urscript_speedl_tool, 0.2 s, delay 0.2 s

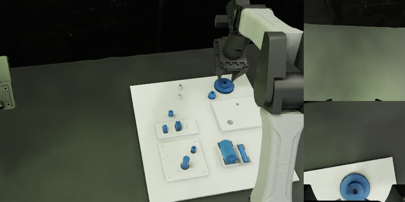R 236 658 618, 1 95 31, 100 -1 0, 39. L -323 499 383, -15 72 68, 98 0 21, 73. Camera 714, 1 78 63, 100 -2 0

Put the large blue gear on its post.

speedl(in_tool([0.002, -0.001, -0.001, 0.00, 0.00, 0.00]), a=5) # right
rq_move(119) # right
speedl(in_tool([0.000, 0.000, 0.000, 0.00, 0.00, 0.00]), a=5) # left
rq_move(3) # left
